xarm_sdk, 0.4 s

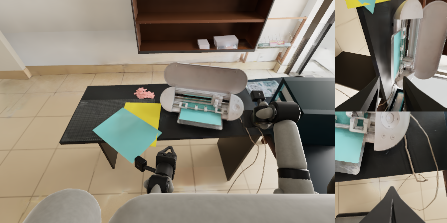R 522 -277 145, 57 -5 -82, -6 -100 1, 0. L 396 56 111, 92 -18 -34, 33 -6 94, 29. Base. Camera 66 58 687, 69 1 -73, 1 -100 -1
right.set_servo_cartesian([521.5, -277.1, 145.4, 179.3, -34.8, -3.3])
right.set_gripper_position(0)
left.set_servo_cartesian([396.3, 55.8, 110.5, 109.6, 0.1, 78.8])
left.set_gripper_position(277)
base.move(0.0, 0.0, 0.0)

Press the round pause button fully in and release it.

right.set_servo_cartesian([521.5, -277.1, 145.3, 179.2, -34.8, -3.2])
left.set_servo_cartesian([396.1, 55.6, 110.6, 109.7, 0.0, 78.8])
left.set_gripper_position(281)
base.move(17.7, 8.2, -0.8)
